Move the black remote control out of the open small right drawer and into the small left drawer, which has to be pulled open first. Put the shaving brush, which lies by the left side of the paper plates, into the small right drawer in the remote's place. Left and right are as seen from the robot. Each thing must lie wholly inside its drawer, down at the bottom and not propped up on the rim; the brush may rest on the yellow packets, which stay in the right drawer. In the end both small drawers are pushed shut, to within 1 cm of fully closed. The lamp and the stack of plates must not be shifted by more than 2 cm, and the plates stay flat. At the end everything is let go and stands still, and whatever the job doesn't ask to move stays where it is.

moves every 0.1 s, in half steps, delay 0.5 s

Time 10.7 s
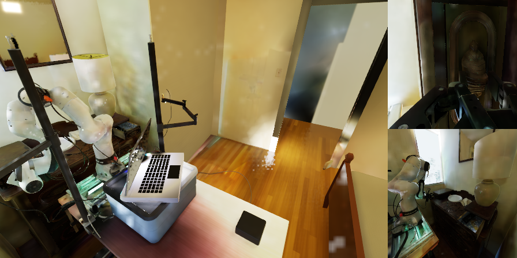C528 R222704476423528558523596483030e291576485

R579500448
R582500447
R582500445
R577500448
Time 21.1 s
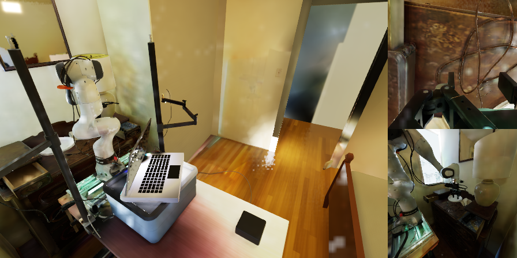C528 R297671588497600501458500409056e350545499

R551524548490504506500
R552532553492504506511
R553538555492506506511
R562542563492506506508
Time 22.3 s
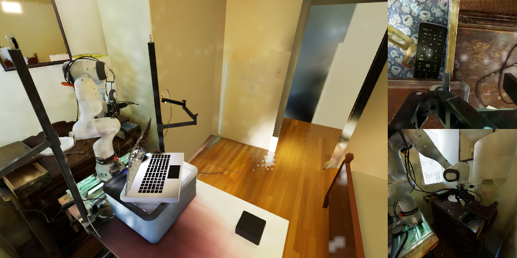C528 R325674609484599502453494412067e352546509

R527548533498506502500
R524546528498506502500
R521542525496506499500
R518538520496504499500
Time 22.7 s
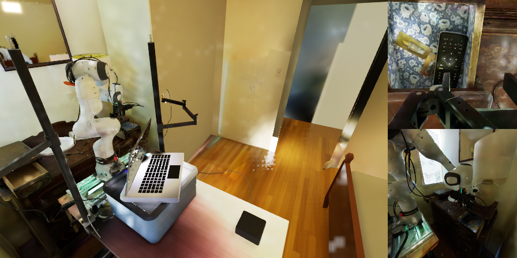C528 R332678615482598505449495414067e352548514

R516536520
R514536520496504501500
R514536520496504501500
R513536515
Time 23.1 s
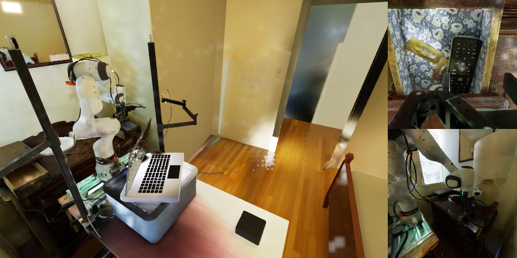C528 R336681619481598507446496416067e351549518

R509534512
R506530510
R502528509
R503528507
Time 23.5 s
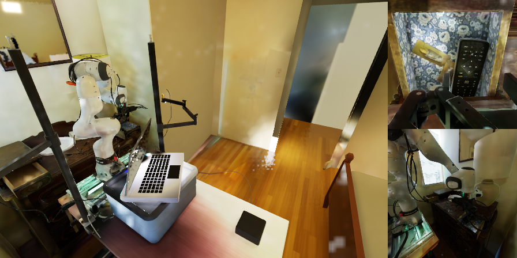C528 R338683620481598508445497416067e351550520

R503528507
R503526505
R501518504
R499508504
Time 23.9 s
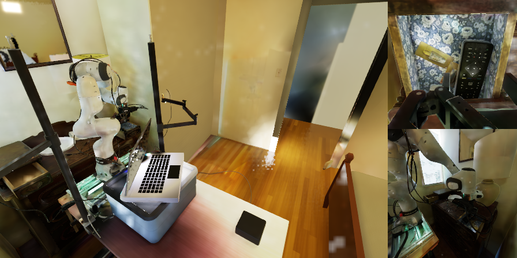C528 R339683621481598508445497417067e351550521

hold
R497494497
R497494495
R497494493
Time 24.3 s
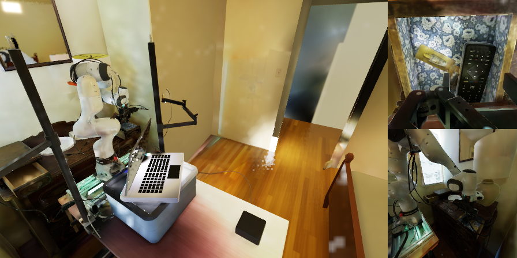C528 R339687622482598507444495417067e350551524

R498494491
R498494491
R497494493
R497494493
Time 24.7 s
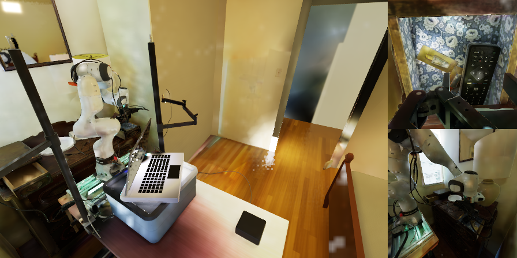C528 R340687623482598507444495417067e350552525

R499494496
R499496496
R501500496
R501502496
R501502496
R501502496
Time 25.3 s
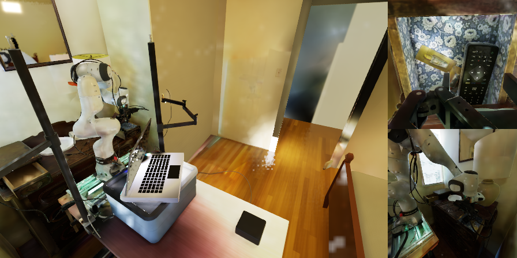C528 R339687622481598506445495417067e350552525

R501502496
hold
hold
hold
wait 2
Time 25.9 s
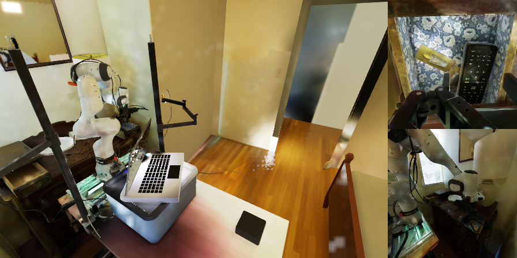C528 R339687622481598506445494417067e350552525

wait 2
R515526497502500498500
R533550491505500497500
R532552493
R545566492505500495500
R553574492505500495500
R561564485505498495500
R566552478
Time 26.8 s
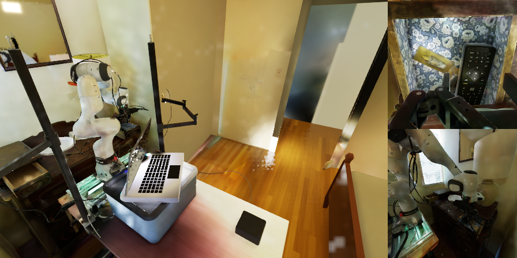C528 R340688621481598506445495417067e350552525

R568534472
R568518470
R571510469
R574506462
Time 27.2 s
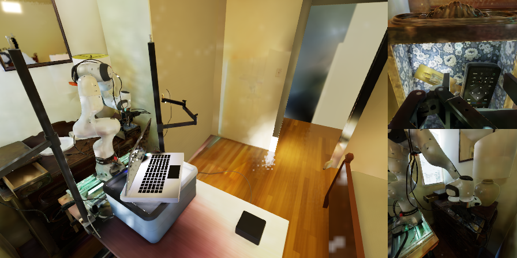C528 R346696617482598508445497417067e350553527

R565504466
R554502471
R511496498
R472488524
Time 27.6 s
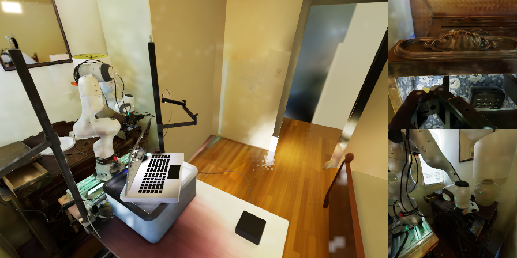C528 R355700613483598508446497416067e352553528

R463488528
R443486542502502500500
R433486552
R446488549
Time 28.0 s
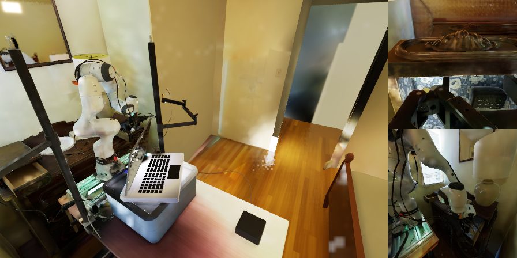C528 R363700608483598508445497416067e354552526

R441490552500502502500
R443494551497502503500
R446498549
R460504540
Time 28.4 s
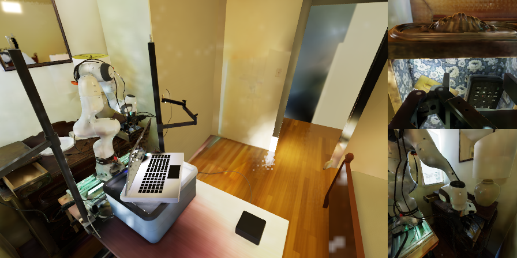C528 R356698612482598509446498416067e353552526

R463508537495504503500
R468510534495504503500
R468510532495502503500
R468510532495502503500
